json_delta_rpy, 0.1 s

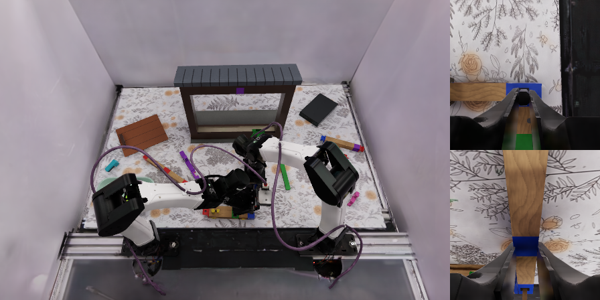R 207 -59 25, 1 5 -100, -5 -100 -5, 20. L 109 -55 64, -3 -74 -67, -100 5 0, 12. Camera -179 23 949, 51 2 -86, 0 -100 -2

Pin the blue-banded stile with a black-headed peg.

{"right": {"position": {"x": 0.0, "y": -0.3, "z": 0.0}, "grip": 0.00}, "left": {"position": {"x": -0.5, "y": 0.0, "z": -2.3}, "rotation": {"roll": 0.2, "pitch": 0.0, "yaw": -0.3}, "grip": 0.00}}
